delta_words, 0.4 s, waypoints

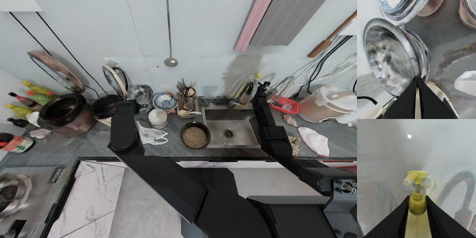R 569 524 620, 4 -18 98, 100 1 -4, 35. L -315 611 455, 1 80 60, 10 60 -79, 5. Base. Camera 756, -1 87 50, 100 1 0

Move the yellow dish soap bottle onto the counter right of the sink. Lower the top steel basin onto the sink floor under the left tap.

R left 1 tipaway 0 close 14 L right 2 up 1 near 2 tipaway 0 close 5 B500500500
